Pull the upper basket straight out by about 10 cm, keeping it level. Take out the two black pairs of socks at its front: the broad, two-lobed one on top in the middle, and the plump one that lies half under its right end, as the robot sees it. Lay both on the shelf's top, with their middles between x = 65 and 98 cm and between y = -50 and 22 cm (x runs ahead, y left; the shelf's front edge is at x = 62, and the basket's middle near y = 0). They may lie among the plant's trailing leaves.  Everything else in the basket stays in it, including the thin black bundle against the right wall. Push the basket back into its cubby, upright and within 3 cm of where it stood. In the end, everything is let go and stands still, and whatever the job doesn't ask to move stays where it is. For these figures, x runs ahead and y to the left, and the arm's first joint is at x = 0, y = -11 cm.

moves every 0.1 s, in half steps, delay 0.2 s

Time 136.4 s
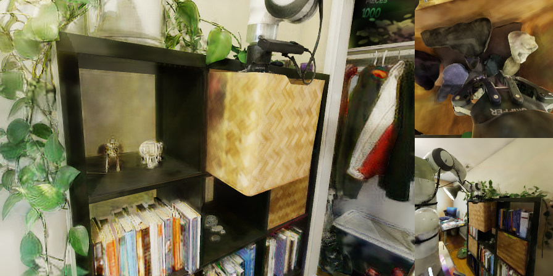C511 R535506430499599515412506453040e633427349

R501522506
R499516504
R499512504
R494510503500496498511
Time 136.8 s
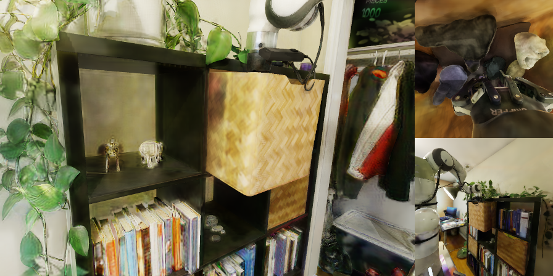C511 R536510430500599517414509450040e633427349

R490510500498496498511
R488510498498496500520
R483512495498496500511
R483512495498498500520
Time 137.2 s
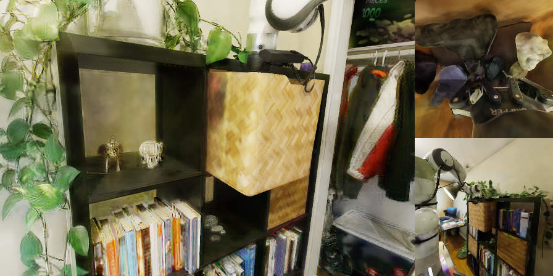C511 R536511430501599517414509450052e632427349

R481514495498498500511
R486512498498498500510
R488510500
R490508502
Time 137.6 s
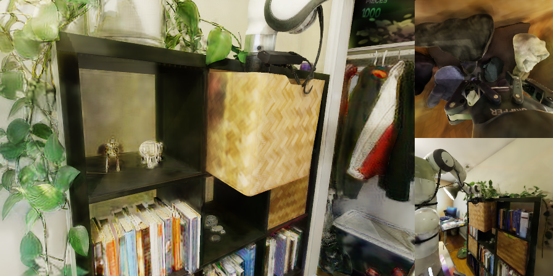C511 R534512429500599517415509449073e632427349

R492506501
R492506501
R492506501
R492504503
R494502503
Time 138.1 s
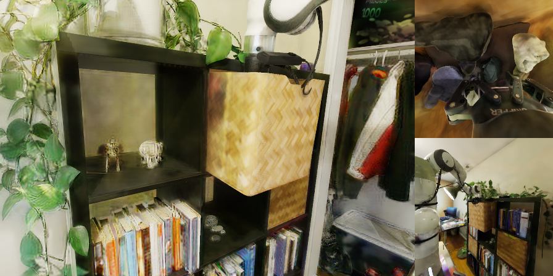C511 R534513428500599516415509448073e632428350

R494500503
R494498503
R496496503
R496496503
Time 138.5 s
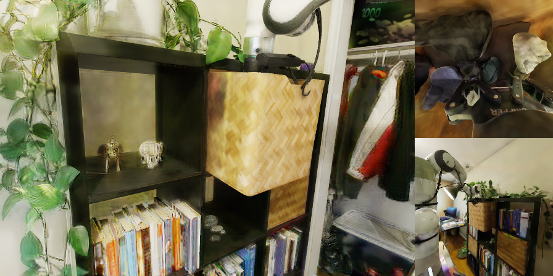C511 R534514429500599516415509448073e631428350

R496496501
hold
hold
hold
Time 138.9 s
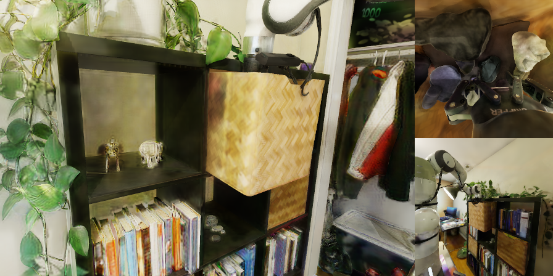C511 R533513429500599516415508448073e631428350

hold
hold
hold
R504500499
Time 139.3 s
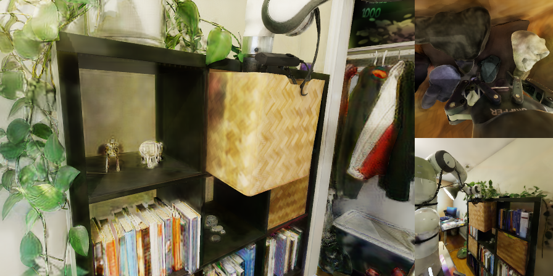C511 R532513429500599516415508448073e631428351

R504500499
R508506499500506500500
R510510500500510500500
R510510500500508500500
R512514500498510500500
